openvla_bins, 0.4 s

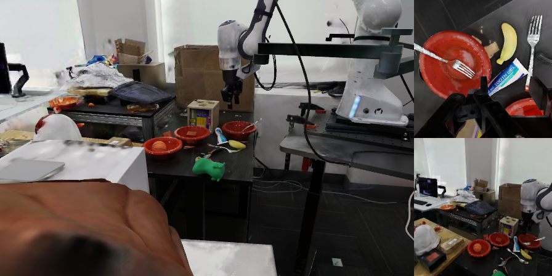R 120 -150 1245, 14 86 49, -60 47 -65, 53. Camera 558, 0 -92 -39

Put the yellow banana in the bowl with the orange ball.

128 166 135 133 141 132 152
